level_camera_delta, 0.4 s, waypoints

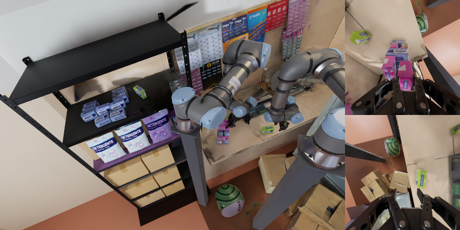R 650 1243 876, -1 100 0, -13 0 99, 64. L 241 1155 894, -49 86 9, -17 0 -98, 37. Camera 1428, -14 72 68, 98 19 0

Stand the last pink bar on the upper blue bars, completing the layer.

R500501501500500500501 L501506500500500500463
